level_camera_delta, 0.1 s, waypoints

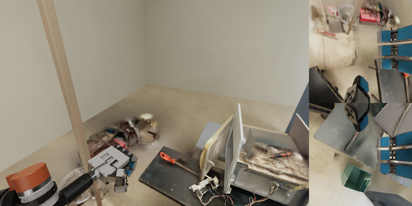R 698 550 199, -7 100 7, -59 1 -81, 38, tips -99 -63 138, -102 -115 137, -75 -131 134, -48 -145 130. L -124 562 418, -9 99 5, 4 -5 100, 41, tips -100 64 136, -102 120 137, -74 133 135, -44 142 127. Base. Camera 675, 0 43 90, 100 -1 0

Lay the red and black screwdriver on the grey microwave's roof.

R499514492498503500501t500500500i500501500m500500500r500500500 L500500500500500500500t501500500i501499500m501498499r501498499 B500500500
